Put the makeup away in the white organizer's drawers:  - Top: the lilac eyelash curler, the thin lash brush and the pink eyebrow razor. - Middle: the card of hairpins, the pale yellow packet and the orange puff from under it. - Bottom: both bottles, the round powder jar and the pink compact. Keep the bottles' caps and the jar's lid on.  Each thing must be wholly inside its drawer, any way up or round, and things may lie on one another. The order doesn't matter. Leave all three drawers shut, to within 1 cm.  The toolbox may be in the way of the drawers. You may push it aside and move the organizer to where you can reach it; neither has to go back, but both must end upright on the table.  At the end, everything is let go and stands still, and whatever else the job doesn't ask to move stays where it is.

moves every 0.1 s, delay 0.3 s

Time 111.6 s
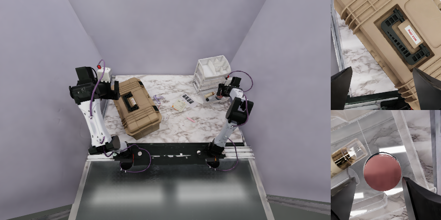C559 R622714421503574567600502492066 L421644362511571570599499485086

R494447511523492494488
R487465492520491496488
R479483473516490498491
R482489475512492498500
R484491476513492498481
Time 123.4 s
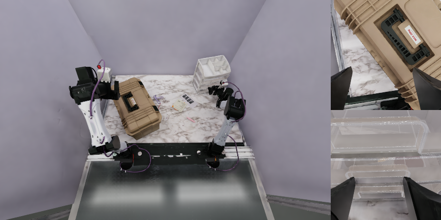C559 R604713438475508596597501525069 L421644362511571570599499485086

R499488497505499499512
R501486488506498498512
R504484479507497498512
R507485465506497498512
R508485453506496497512
R507485458504496497512
R507485457504495497512
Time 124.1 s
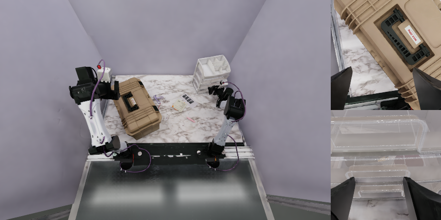C559 R605713436475506597597501525069 L421644362511571570599499485086

R506486455504495497512
R505486458504496497512
R505486454504496497512
R504486456504495498512
R503487457504495498512
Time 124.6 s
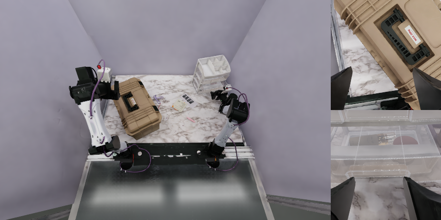C559 R608713424474507596597501526069 L421644362511571570599499485086

R503487462503496498512
R503487468503498498512
R503488471503499498512
R503488474503499498512
R503488477503499499512
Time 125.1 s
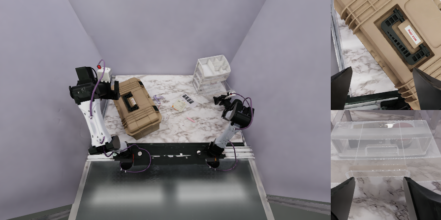C559 R612713411473508596596501527069 L421644362511571570599499485086

R502488480503500499512
R503489481503500499512
R504489482503501499512
R505490481503502499512
R505490482503502499512
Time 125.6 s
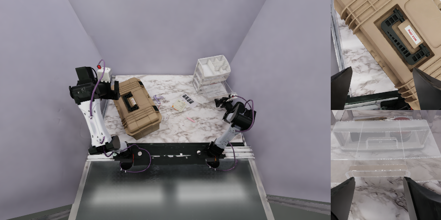C559 R613713406474508596596502526069 L421644362511571570599499485086

R504489485503502499512
R502489488503501499512
R502489489503501499496
R502489489503501499500
R502489489503501499500
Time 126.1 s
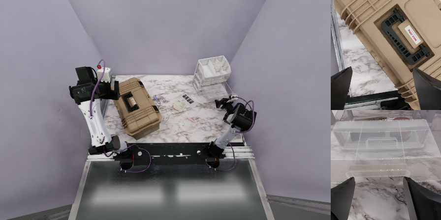C559 R613713404474508596597502526069 L421644362511571570599499485086

R502493489
R502500490
R500506493
R500500500500500500500
R500500500
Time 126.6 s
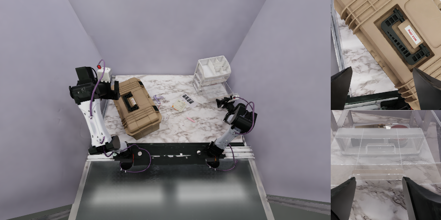C559 R614708402475504597597499526066 L421644362511571570599499485086

hold
hold
hold
hold
hold
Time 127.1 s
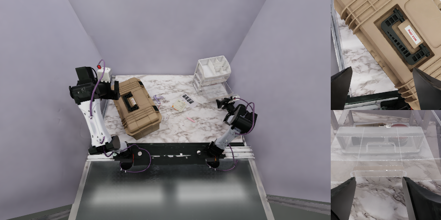C559 R614708401475504597597498526066 L421644362511571570599499485086

hold
R500510496491500502500
R500519492483501504500
R497525485475501506491
R496526480472501506491
R495527476470501507491
R493528472468501507500
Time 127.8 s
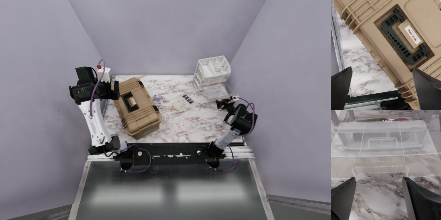C559 R613711399474513596597505526064 L421644362511571570599499485086

R497501479473503505500
R500471486479505503500
R491452490482507504500
R479448489483507506500
R463462485479508512493
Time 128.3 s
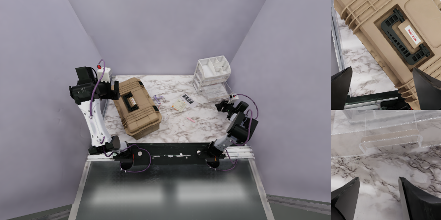C559 R612712392474538589596518520055 L421644362511571570599499485086

R455474483477509516493
R456483486477510517491
R458485489479511516500
R466488493483510513500
R465491495484510512495
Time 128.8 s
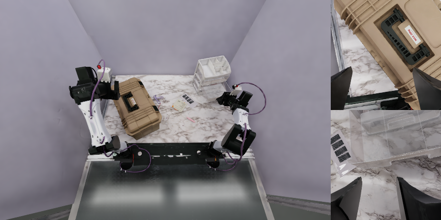C559 R601691390477548585596527511048 L421644362511571570599499485086

R463492497486509512500
R460491499487508511500
R457489501488506511495
R458489502489506511500
R457490503489506511500
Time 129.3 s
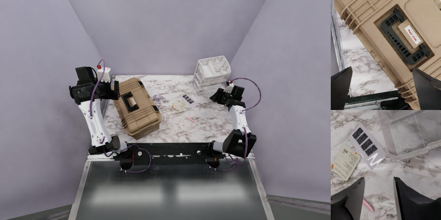C559 R587689389475557578591540500040 L421644362511571570599499485086

R469495503490505508500
R469498504490504508500
R467498505490503509500
R459496506490502510500
R466496506492501508500
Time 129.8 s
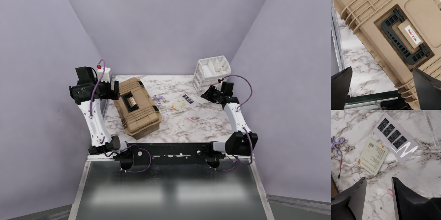C559 R568685389468562572585552494036 L421644362511571570599499485086

R466499506492501509492
R465504506491501510492
R465505506491501510494
R462512507491500512500
R463516508491500514500
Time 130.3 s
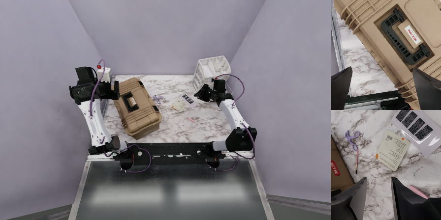C559 R556685390461564566579560489031 L421644362511571570599499485086

R472512509494500512500
R476524505492500513500
R479535500490500513500
R480538498489499512500
R481543500489499511500
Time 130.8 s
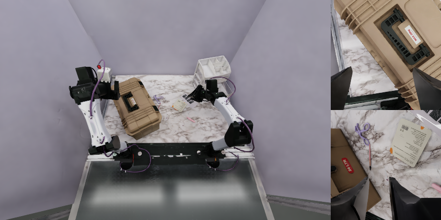C559 R545690392453565560571568481028 L421644362511571570599499485086

R482542503492499511500
R484539504494499510500
R487539499493498507500
R490534496493498504500
R492530494494498502500
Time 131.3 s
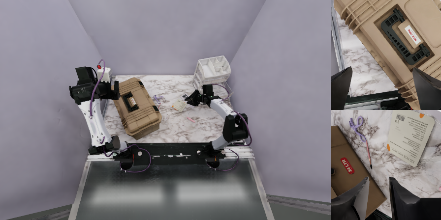C559 R540707391446567551560573469028 L421644362511571570599499485086

R494528492494498502500
R495526492494498501500
R495523492494498501500
R494517493495498501500
R495515493495498501500
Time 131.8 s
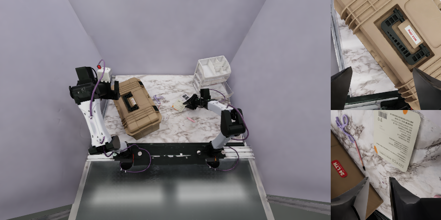C559 R539716390444568547558573464028 L421644362511571570599499485086

R495514492495498500500
R496516491495497500500
R496518490494497500500
R496519489494498500500
R496517489494497500500
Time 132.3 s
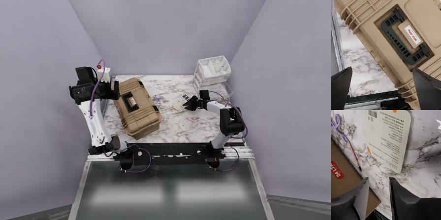C559 R539720389444570545558572461028 L421644362511571570599499485086

R495513491496497500500
R496510494496498500500
R495509494497497500500
R496509494497498500500
R496509494497498500500
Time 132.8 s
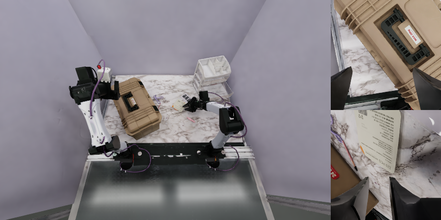C559 R539723387444571543558570459028 L421644362511571570599499485086

R496508494497498500500
R497505495
R498502497
R499501498
hold
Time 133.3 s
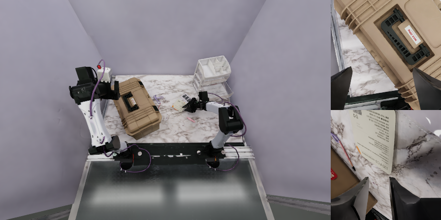C559 R539725386444572541558569458028 L421644362511571570599499485086

hold
R501502502501500499500
R501504505503500498500
R499511504503500498500
R497516503503499498500
R497520500502500498500
R499520499501500498500
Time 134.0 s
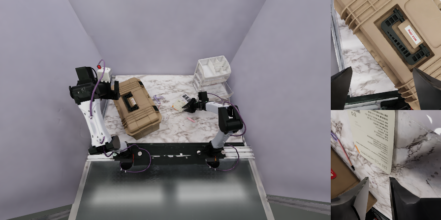C559 R538726386443572540558569458028 L421644362511571570599499485086

R501515499501501498500
R502511500501501498500
R503509500500501497500
R503509500499501497500
R501509501499502496500
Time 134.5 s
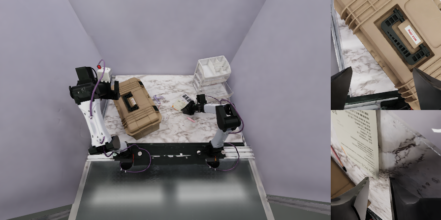C559 R536732384442572538559569459028 L421644362511571570599499485086

R499509503499502496500
R497509504499502496500
R497509506498502496500
R497509507498502496500
R497509508498503496500
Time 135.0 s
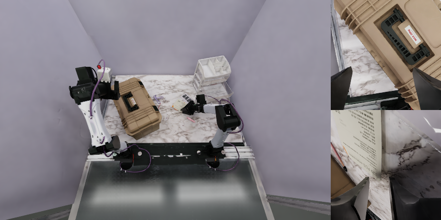C559 R535732384441571538559570460027 L421644362511571570599499485086

R500509506498503495472
R503509505498503495472
R504506505498503495483
R505504505499503496492
R505504506499503496492
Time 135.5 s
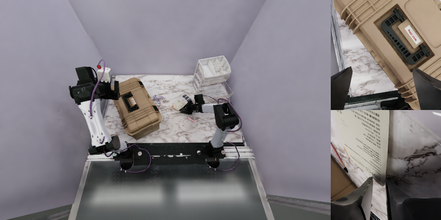C559 R532733385440571538559570460013 L421644362511571570599499485086

R505504505499503496492
R506499502496503495492
R507494498494503495492
R510488488489503494492
R512484479485502493492
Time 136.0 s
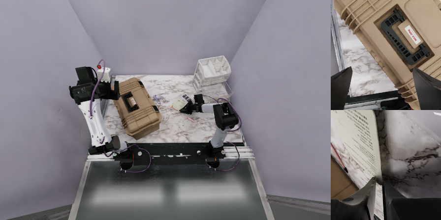C559 R532733385441571537559570460008 L421644362511571570599499485086

R508464491494502496492
R503446507504501500492
R500449512508501502493
R498457513510500503494
R499471507507500503500
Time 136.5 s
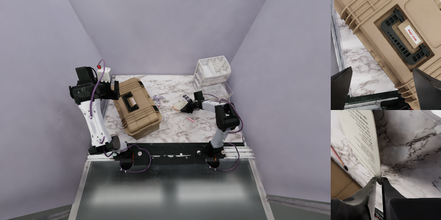C559 R534727384446578531562562453006 L421644362511571570599499485086

R499480503505500503500
R498481504505499503500
R498480505506499503497
R498480506506499503497
R498479506507499503497
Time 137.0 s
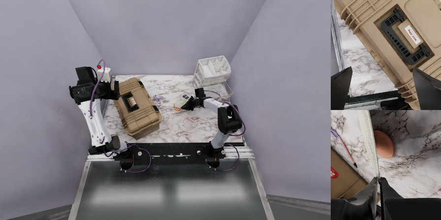C559 R534721386447577534562563454004 L421644362511571570599499485086

R498480506506499503497
R498484505505499503497
R498490504504499502497
R499498502
hold
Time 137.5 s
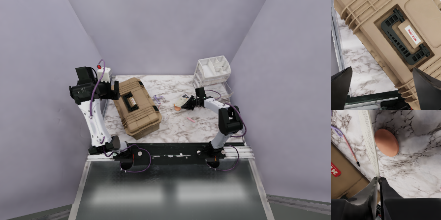C559 R534718386446576537562565456003 L421644362511571570599499485086

hold
hold
R500502500
R500503499
R500503499
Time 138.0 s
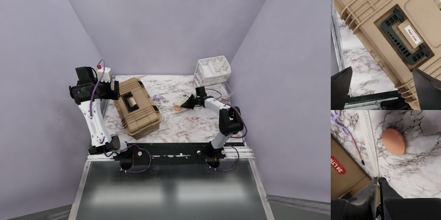C559 R533715387444574538561567458003 L421644362511571570599499485086

R500503498
R501504498
R501504498
R509495492495503499497
R517486486491506498497
R525476480488508498497
R528465477487509498497
R531449483490511498497
